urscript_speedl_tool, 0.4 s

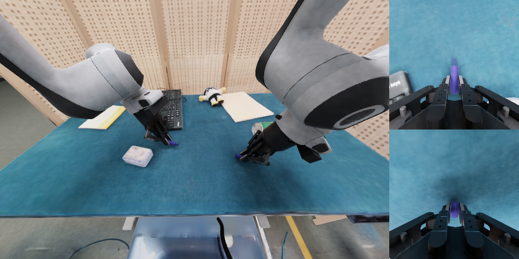R 170 342 234, -41 90 14, -32 0 -95, 15. L -121 344 318, 40 91 -14, -32 -1 -95, 13. Camera 371, -2 67 74, 100 2 0

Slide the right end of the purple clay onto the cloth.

speedl(in_tool([0.000, 0.000, 0.002, 0.00, 0.00, 0.00]), a=5) # right
rq_move(255) # right
speedl(in_tool([-0.002, 0.000, 0.000, 0.00, 0.00, 0.00]), a=5) # left
rq_move(254) # left
